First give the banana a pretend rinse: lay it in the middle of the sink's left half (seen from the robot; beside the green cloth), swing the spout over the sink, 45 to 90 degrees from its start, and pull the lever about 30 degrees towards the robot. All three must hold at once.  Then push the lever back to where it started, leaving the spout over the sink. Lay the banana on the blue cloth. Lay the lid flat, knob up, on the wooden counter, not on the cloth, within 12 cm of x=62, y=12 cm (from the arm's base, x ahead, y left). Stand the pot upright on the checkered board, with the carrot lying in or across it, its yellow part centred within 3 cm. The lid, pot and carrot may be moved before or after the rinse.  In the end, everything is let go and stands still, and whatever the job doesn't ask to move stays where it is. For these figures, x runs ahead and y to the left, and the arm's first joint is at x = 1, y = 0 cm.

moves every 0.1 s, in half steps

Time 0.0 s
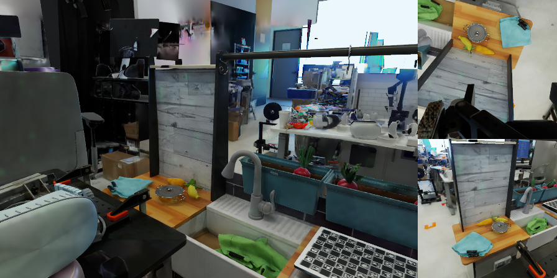C516 R420466452520597514410513541085e367400330

R507524503501512503477
R515548510501522503477
R528590520502542505480
R538622527504556506490
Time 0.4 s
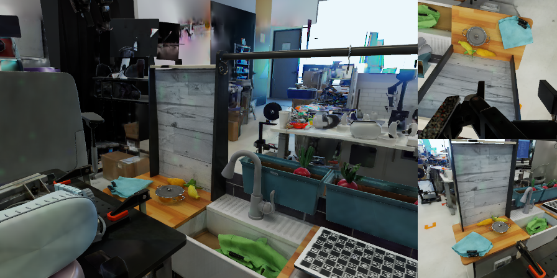C516 R421473453519597512415510552062e369400333

R546646533503568508500
R552658536503572508500
R553660541503576508500
R555658546503576508500
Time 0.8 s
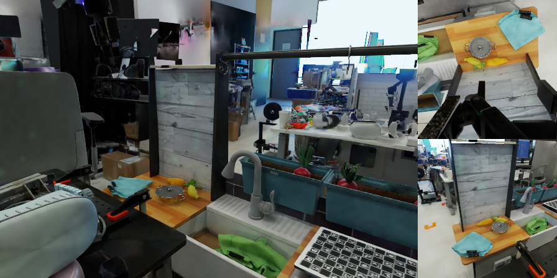C516 R427494457518598508435506576061e374399343

R553658547503578508500
R553658547503578508500
R552658549505578509500
R553656552504578511500
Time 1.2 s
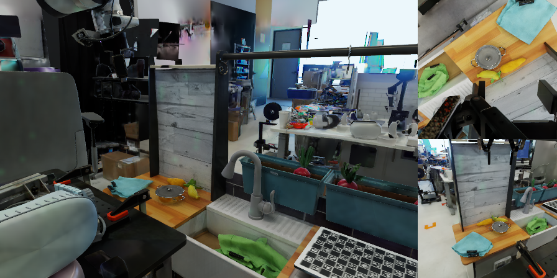C516 R434518461516599502469503595061e388400359

R554656555506578512500
R556658555504578511500
R561662554505578509500
R561664554505578509500
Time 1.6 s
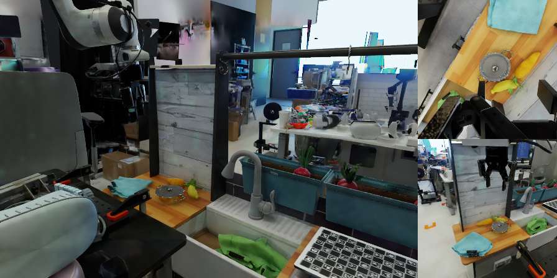C516 R441545466509600499513499599061e406410376

R558666554505578509500
R556666555503578508500
R556664554503576508500
R555660553503574508500
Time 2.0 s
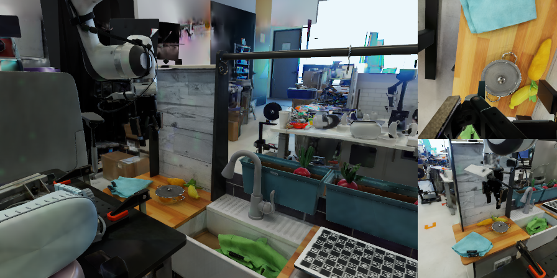C516 R449569471503600499550500587061e417424389

R546640542504564506500
R539620530502556505500
R526576524501538503500
R516538521502522501500
